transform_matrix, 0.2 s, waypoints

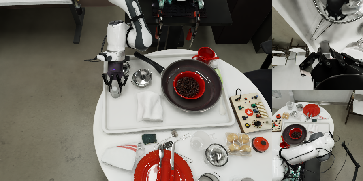R 544 -369 43, 65 -8 -75, 14 99 2, 42. Camera 1022 -256 980, -46 0 -89, 1 100 -1
matrix: -0.743 0.139 0.655 0.544 0.117 0.990 -0.079 -0.369 -0.659 0.018 -0.752 0.043; gripper: 0.042

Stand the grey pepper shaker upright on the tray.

matrix: -0.728 0.116 0.675 0.550 0.097 0.993 -0.065 -0.364 -0.678 0.018 -0.735 0.046; gripper: 0.001
